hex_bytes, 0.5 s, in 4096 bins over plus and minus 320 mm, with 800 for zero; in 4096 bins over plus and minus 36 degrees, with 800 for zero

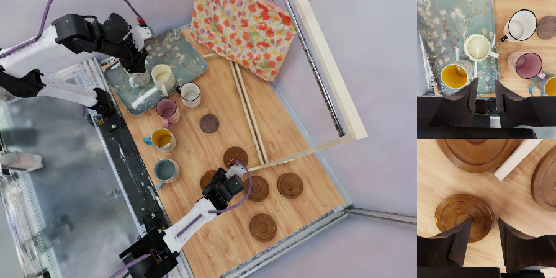R 64 904 8, 22 91 36, 85 0 -53, 53. L -244 688 445, 51 81 28, 47 1 -88, 35. Camera 931, 0 97 23, 100 0 0

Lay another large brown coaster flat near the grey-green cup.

8599426B77E37CF8E45338008008008008008009E3
